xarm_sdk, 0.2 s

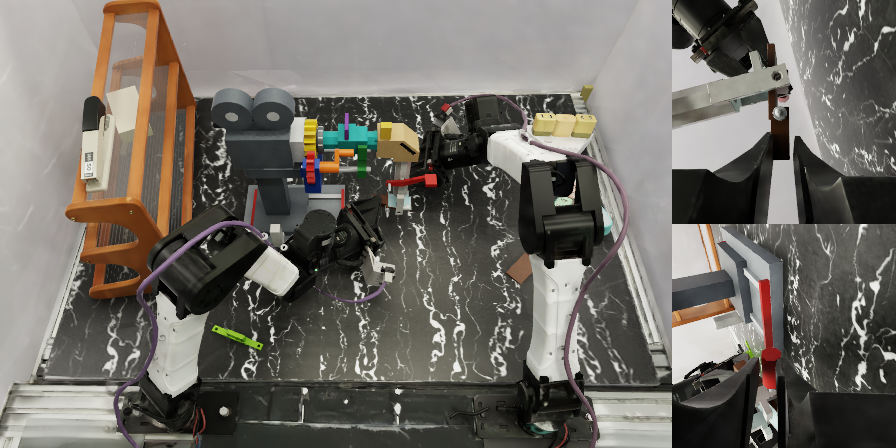R 452 -99 76, 17 86 -48, -3 -48 -87, 13. L 379 -45 84, 57 -79 -20, -2 23 -97, 13. Camera -172 -4 921, 52 4 -85, 2 -100 -4
right.set_servo_cartesian([451.6, -99.1, 75.8, -118.9, -3.0, -9.5])
right.set_gripper_position(128)
left.set_servo_cartesian([379.1, -44.5, 84.4, -101.9, 6.6, -145.6])
left.set_gripper_position(124)

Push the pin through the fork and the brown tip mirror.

right.set_servo_cartesian([434.8, -94.4, 75.9, -119.6, 0.6, -8.4])
right.set_gripper_position(0)
left.set_servo_cartesian([396.7, -27.1, 90.4, -100.9, 7.6, -140.1])
left.set_gripper_position(0)
